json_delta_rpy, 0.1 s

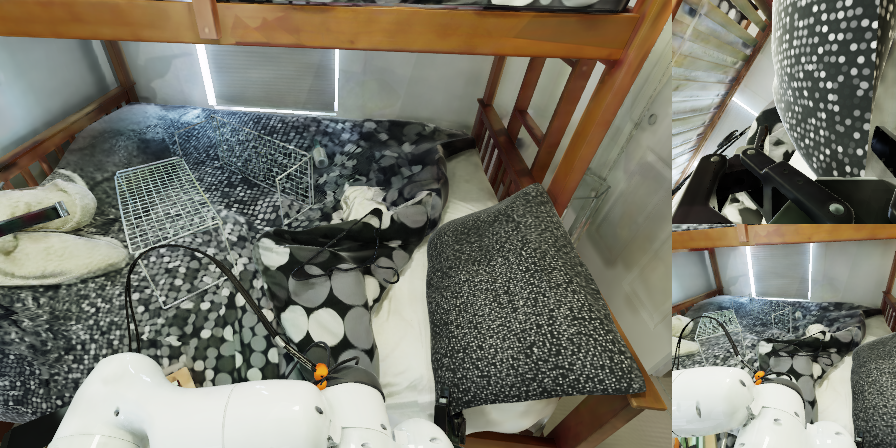R 624 -134 21, 70 65 29, 52 -19 -83, 85. Camera 162 -302 906, 43 63 -65, 82 -57 0

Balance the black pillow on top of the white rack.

{"arm": {"rotation": {"roll": 0.0, "pitch": -0.2, "yaw": 0.0}, "grip": 0.50}}
